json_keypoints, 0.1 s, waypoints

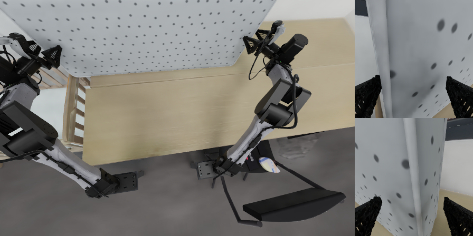R 567 -463 221, 85 52 -4, 51 -85 -11, 94. L 579 416 218, 85 -53 -4, -52 -85 9, 94. Camera 53 -5 711, 29 -11 -95, -14 -99 7
{"right": {"points": [464.1, -525.8, 225.7, 537.3, -414.9, 227.5, 595.8, -512.0, 214.8]}, "left": {"points": [476.8, 478.8, 222.1, 549.0, 367.2, 222.8, 608.5, 463.9, 212.6]}}

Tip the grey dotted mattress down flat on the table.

{"right": {"points": [454.9, -527.2, 295.9, 529.1, -417.2, 302.2, 587.1, -515.3, 300.2]}, "left": {"points": [467.2, 480.6, 294.8, 539.0, 368.8, 296.6, 599.2, 465.6, 294.3]}}
